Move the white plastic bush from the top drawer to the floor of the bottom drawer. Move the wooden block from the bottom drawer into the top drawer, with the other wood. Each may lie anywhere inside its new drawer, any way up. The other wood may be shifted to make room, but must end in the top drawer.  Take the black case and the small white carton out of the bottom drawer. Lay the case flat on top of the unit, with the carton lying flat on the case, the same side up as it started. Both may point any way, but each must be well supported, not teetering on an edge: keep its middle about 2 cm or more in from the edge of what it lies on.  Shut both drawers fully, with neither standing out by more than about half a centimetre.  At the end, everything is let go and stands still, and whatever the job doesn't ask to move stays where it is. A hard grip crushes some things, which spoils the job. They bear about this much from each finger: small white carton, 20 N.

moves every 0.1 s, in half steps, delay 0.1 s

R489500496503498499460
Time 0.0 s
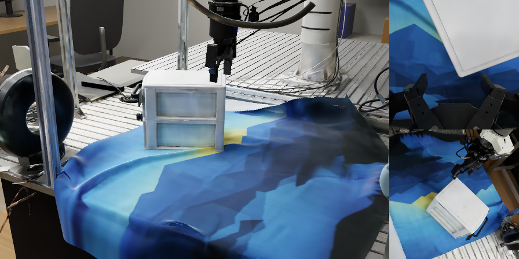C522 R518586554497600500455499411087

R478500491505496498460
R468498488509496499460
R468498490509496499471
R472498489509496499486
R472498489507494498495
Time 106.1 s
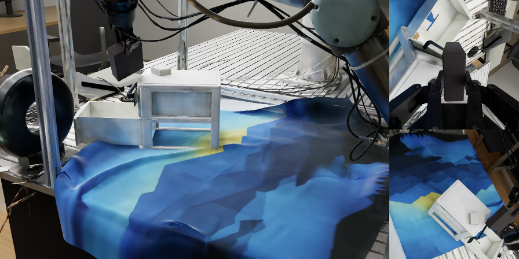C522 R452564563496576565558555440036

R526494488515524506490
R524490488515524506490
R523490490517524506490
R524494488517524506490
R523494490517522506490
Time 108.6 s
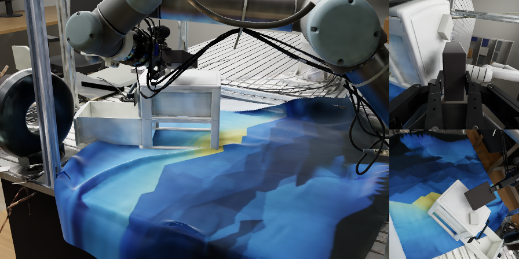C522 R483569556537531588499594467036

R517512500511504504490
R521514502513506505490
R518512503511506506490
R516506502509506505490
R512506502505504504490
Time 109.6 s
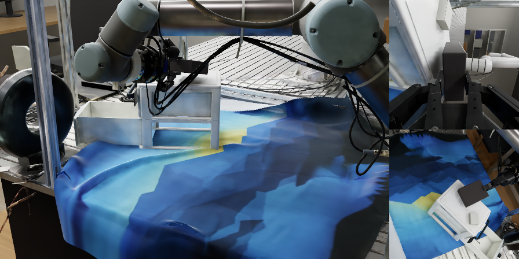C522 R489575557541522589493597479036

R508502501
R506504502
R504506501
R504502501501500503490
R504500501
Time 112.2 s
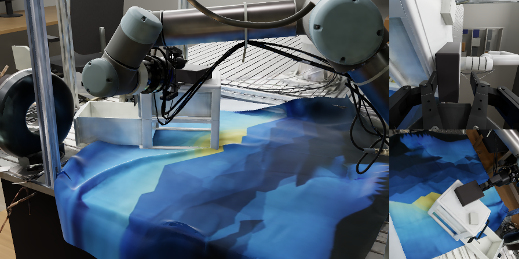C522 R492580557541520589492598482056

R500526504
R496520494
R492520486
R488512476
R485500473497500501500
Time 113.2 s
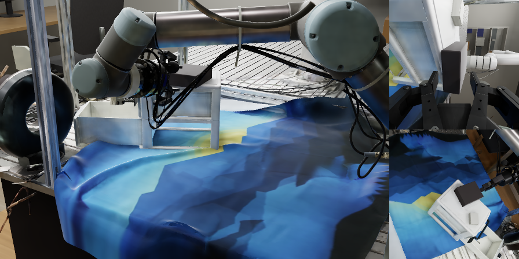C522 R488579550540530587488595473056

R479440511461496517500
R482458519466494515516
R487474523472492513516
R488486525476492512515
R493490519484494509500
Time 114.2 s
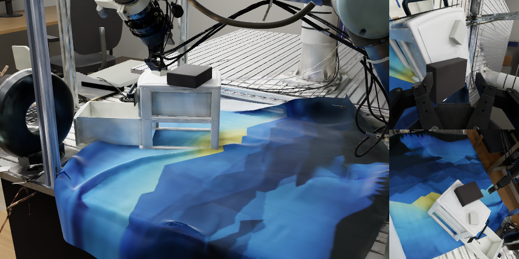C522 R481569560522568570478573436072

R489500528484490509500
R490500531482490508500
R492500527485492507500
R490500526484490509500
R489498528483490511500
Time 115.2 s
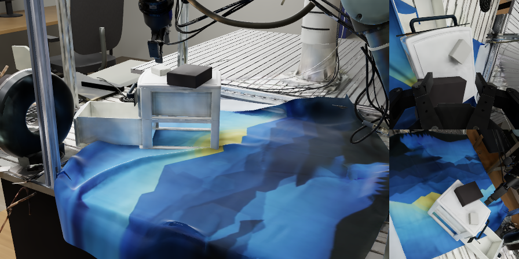C522 R477570572503586552481551416072

R490498526482492508500
R490504526482492508500
R489502528482490508500
R490510532478490507500
R490506526483492506500
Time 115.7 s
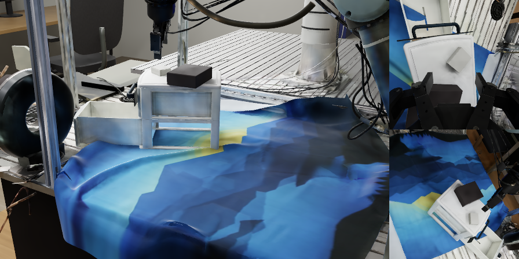C522 R475570579493593536485535408072

R493510523483494504500
R494512521483494504500
R493512523481494504500
R494512521484494502500
R495510518486496503500
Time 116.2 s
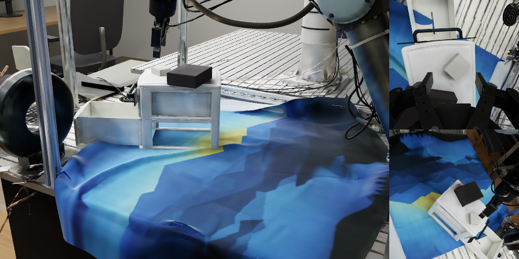C522 R474572583490596524488523403072

R496510516489496502500
R497510514489496502500
R497510514489496500500
R498510512489498500500
R496510511491498501500
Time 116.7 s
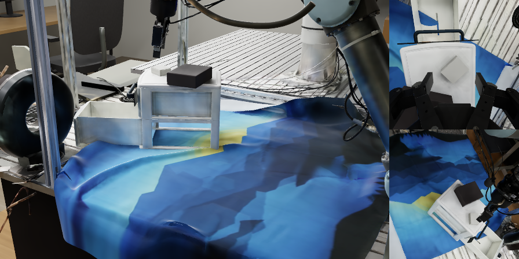C522 R473574585488598515490514401072

R496510509493498502500
R496508509493498502500
R499506508493498502500
R499506508493498502500
R499506508
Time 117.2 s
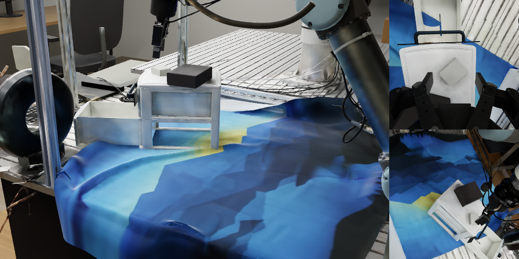C522 R473575587486599509492507401072

R497506507496498500500
R498506506
R498506506496498500500
R498506506496500500500
R497506507
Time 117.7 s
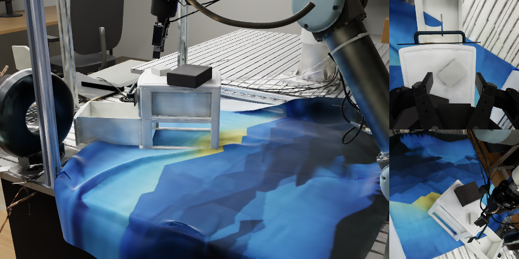C522 R473576588486599506493505400072

R498504506496500500500
R500504506496498500500
R500506506
R499506508496498500500
R498506506
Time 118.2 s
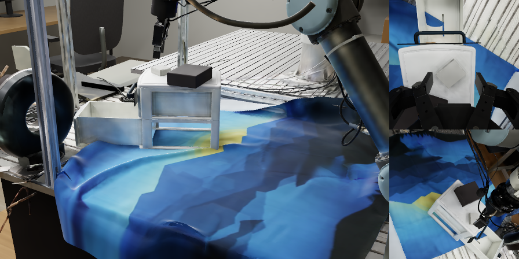C522 R472577589486599502493501400072

R498506506496498500500
R499504504
R499502504
hold
hold
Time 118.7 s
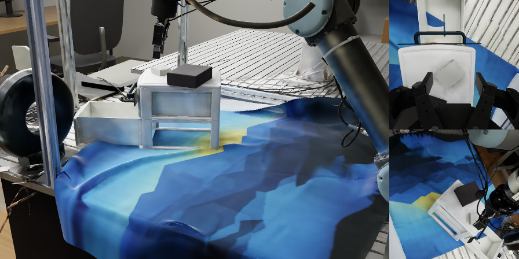C522 R472577590486599501494500400072

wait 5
R504508495
R507516492500498500500
R511516489501496498500
R510510491
R507508492500496500500
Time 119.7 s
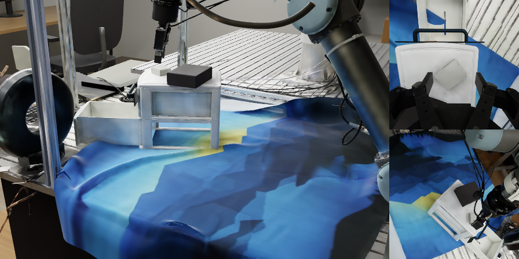C522 R474581589487599500496500400072

R505508493
R501506496
R503508499
R503508499
R503506497500498500500
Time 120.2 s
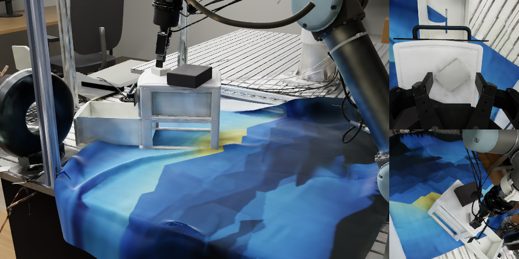C522 R474584588486599500497499400072

R503504497
R503502499
R503504499
R501502498
R501502498
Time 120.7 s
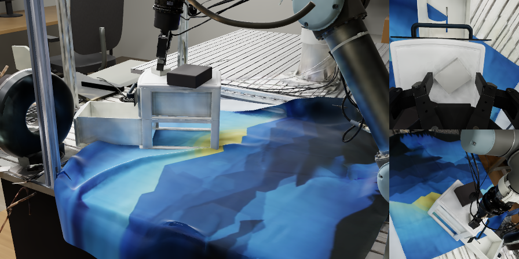C522 R475586587487599499498499400072

R500500500
R501500498
R501500498
R501502498
R500500500
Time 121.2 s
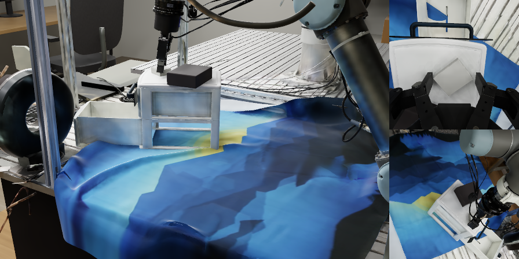C522 R475587588487599499498499400072

R500500500
R501500498
R501500498
R501500498
R498500499
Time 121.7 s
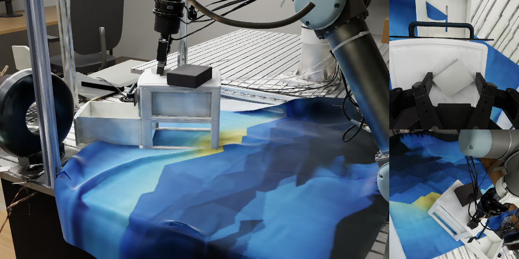C522 R475588588487599499498499400072

R501498498502500501492
R501496498502500501492
R501496498500500500492
R498496499
hold
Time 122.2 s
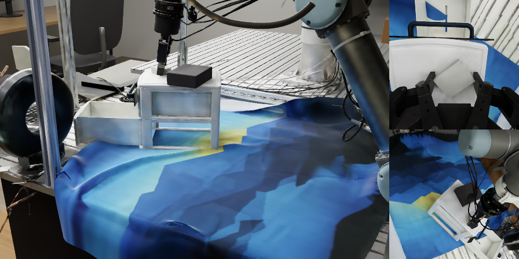C522 R474588587486599500498499400065

hold
hold
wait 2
R500476500
R500452500
R515430489
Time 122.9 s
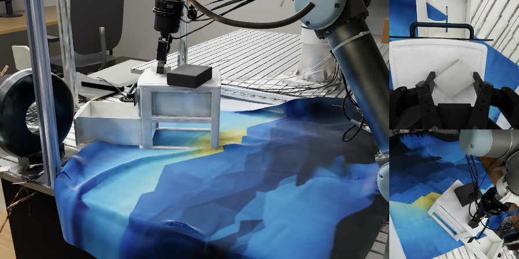C522 R474584587486599500498499400065

R532426478
R538450474
R531472480
R526496482
R526496482
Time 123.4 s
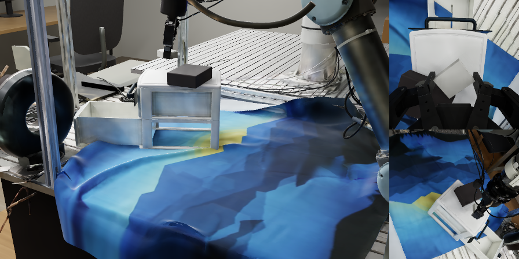C522 R482575582487599499498499400065

R528496483
R528496483
R525496484
R524496481
R526496482
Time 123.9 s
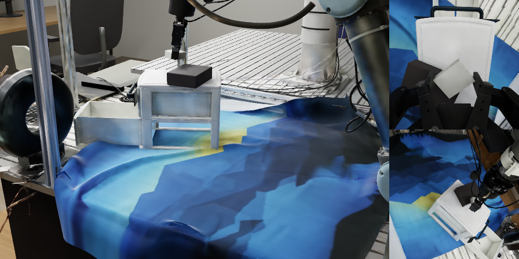C522 R487574578487599499498499400065

R526498482
R525498484
R523498485
R520496486
R518498487
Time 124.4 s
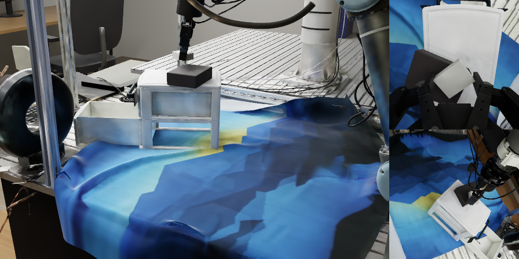C522 R493574574487599499498499400065

R514498490
R514500492
R512502492
R512504492
R509504493
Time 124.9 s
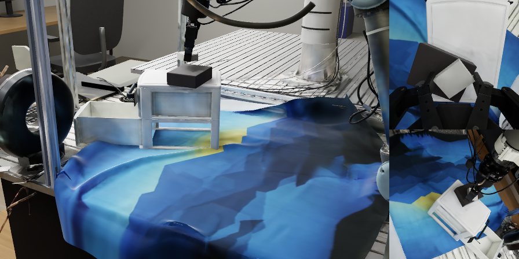C522 R496575572487599500498499400065

R509502493
R508502495
R508502495
R508502497
R506500496
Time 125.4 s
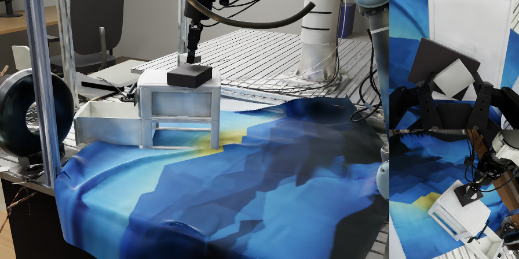C522 R497576571487599500498499400065

R503502499
R501504498
R500506500
R501504498
R501504498
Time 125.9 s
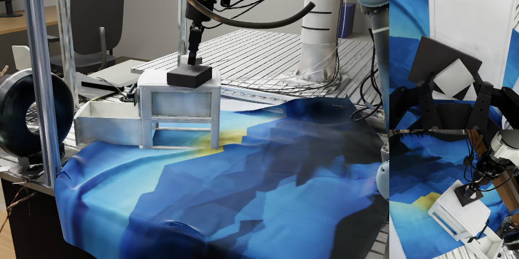C522 R498577571487599500498499400065

R503504499
R500504500
R500504500
R501504498
R503506499
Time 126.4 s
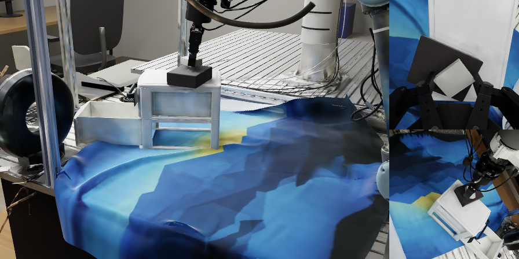C522 R498578571487599500498499400065

R501504498
R500504500
hold
hold
hold
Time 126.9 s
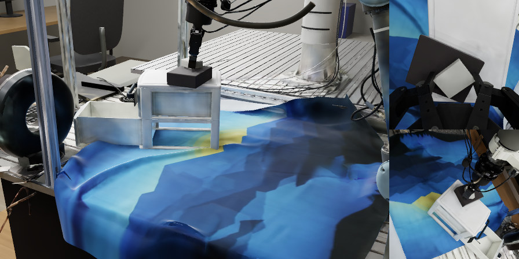C522 R498579570486599500498499400065

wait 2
R500502500
R500506500503500499500
R500504500503500499510
R502502501501500498510
R501500498500500500510
hold
R491476501
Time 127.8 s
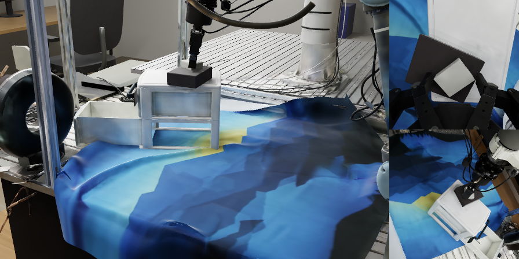C522 R498579570487599500498500400074

R484446502500496500500
R475454503503492499460
R471482504505488498460
R468500505507486498460
R467498507507486498474
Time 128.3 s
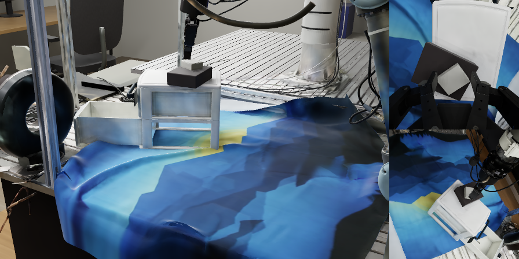C522 R493572571487599502504503400044

R468500505505486498489
R470500506505488498500
R473504505504486500500
R470504506506486500500
R467506507506486500500
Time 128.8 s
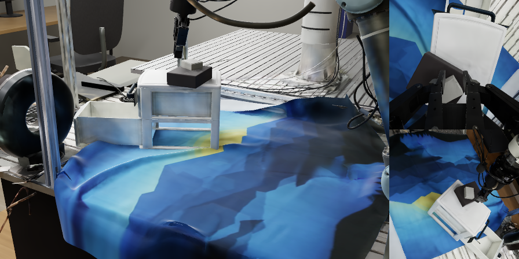C522 R486572572487599505515507401033

R466504506507486498500
R467506507507486498500
R473504505505488498500
R473506505505488498500
R470504506505486498500
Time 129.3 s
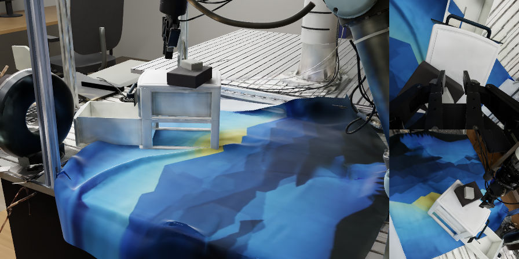C522 R479572574487599509525512404033

R467506507507486498500
R467506507506486500500
R468506505506486500500
R473506505504488500500
R472506506505488498500
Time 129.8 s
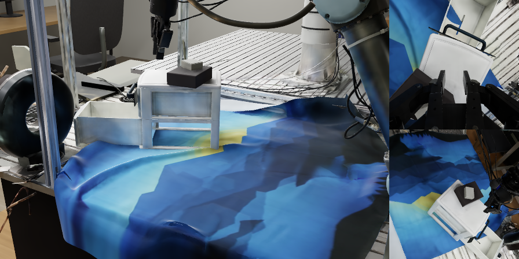C522 R472573575486598512535516408033

R470506506505488498500
R466506506507484498500
R468506505507486498500
R467506507507486498500
R473504505505488498500
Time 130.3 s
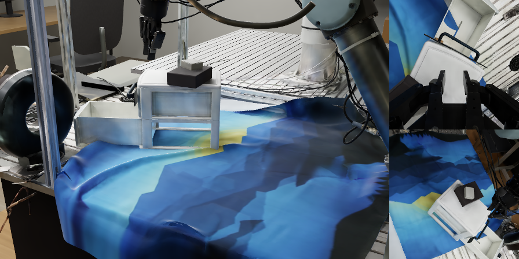C522 R465573577486598516545521413033

R473508505505488498500
R473510505505486498500
R467512507507486498500
R467510507507484498500
R467510507507486498500
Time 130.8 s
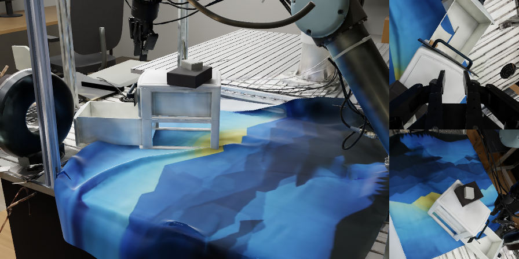C522 R459574578485597519554524419033

R474508505504488500500
R476510506504488500500
R474514507505486498500
R469518508506484496500
R469518508506486496500
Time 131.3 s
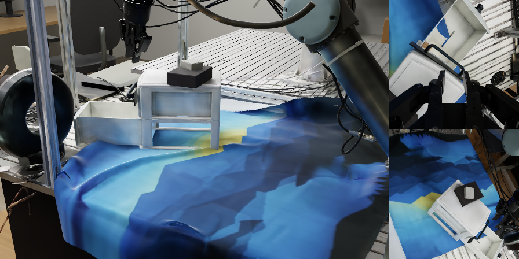C522 R452577580484596522564527428033

R472518506507486498500
R480514503505490498500
R481516504505488498500
R479516505505488498500
R476526508505484498500
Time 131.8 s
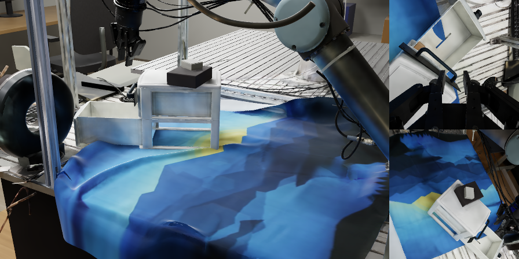C522 R447580581483596524571529436033

R476526508506486496500
R475526510508484497500
R481518506505490498500
R483520506505490498500
R481520506505488498500
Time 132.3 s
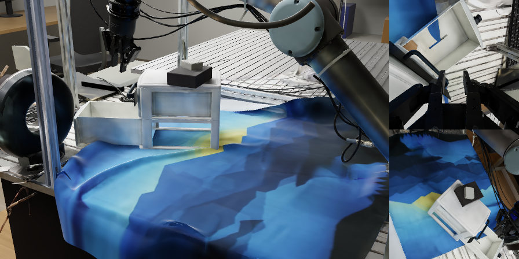C522 R443583582483595526577530443033

R478528507506484496500
R478530507506484496500
R478530507506486496500
R483522506505490498500
R485526505504490495500
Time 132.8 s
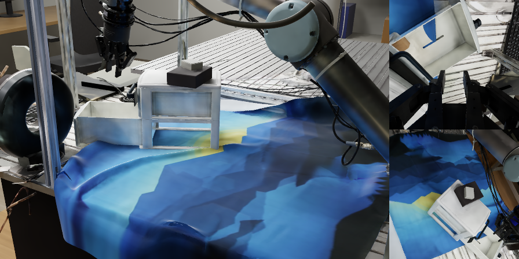C522 R438589584482594529583530454033

R487528506504488495500
R485534505507486494500
R487534506506486496500
R485532505506486496500
R487530506504488495500
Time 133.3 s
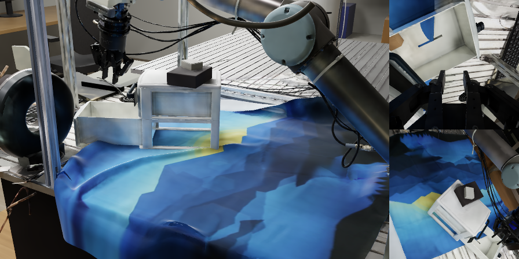C522 R435595585482593531589529465033

R492530505504490495500
R494532504505490493500
R497532503505490493500
R494526504504492495500
R497526503501492496500
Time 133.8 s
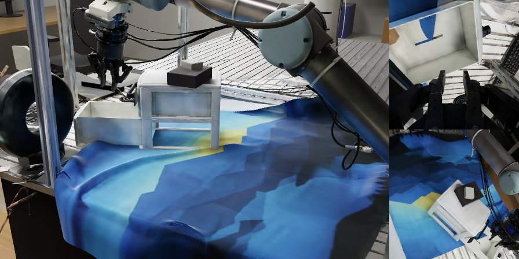C522 R434600587483593533592527472033

R497526503502492494500
R497524501502494494500
R497522503501494496500
R497520501501494496500
R497518501
